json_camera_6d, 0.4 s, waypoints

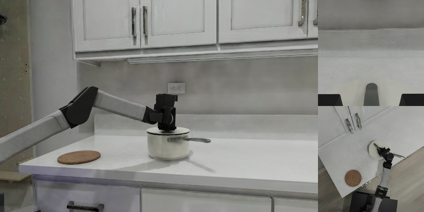R 41 103 963, 11 6 99, 99 3 -11, 19. Camera 283, -1 -100 -5
{"arm": {"position": [0.041, 0.103, 0.963], "rotation": [0.037, -0.998, 0.057, 0.993, 0.030, -0.112], "gripper": 0.019}}

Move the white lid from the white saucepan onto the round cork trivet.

{"arm": {"position": [0.040, 0.067, 0.959], "rotation": [-0.007, -1.000, 0.027, 0.992, -0.011, -0.125], "gripper": 0.000}}
